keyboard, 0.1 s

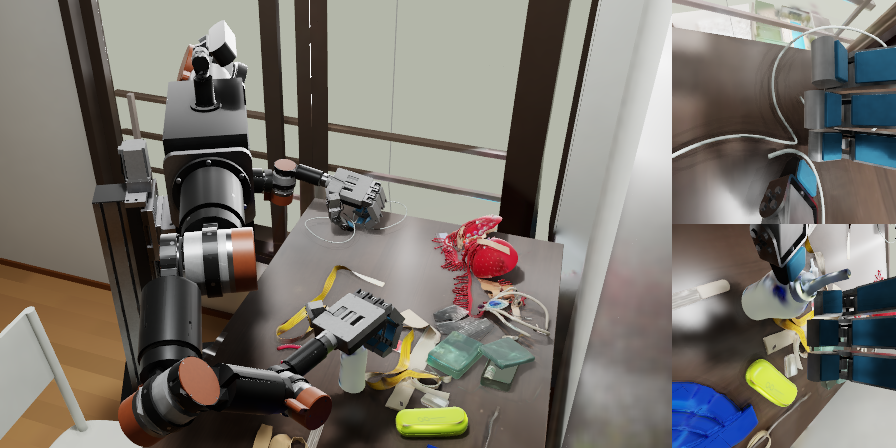R 44 1143 1217, 13 98 11, -96 15 -22, 14, tips -98 -68 134, -93 -102 130, -59 -104 114, -35 -121 111. L 66 1303 1883, 4 98 19, 99 -7 14, 0, tips -99 77 127, -81 86 113, -49 88 90, -24 103 81. Camera 1316, 0 56 83, 100 0 0

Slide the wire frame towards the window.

R> x1 L> r2 w2
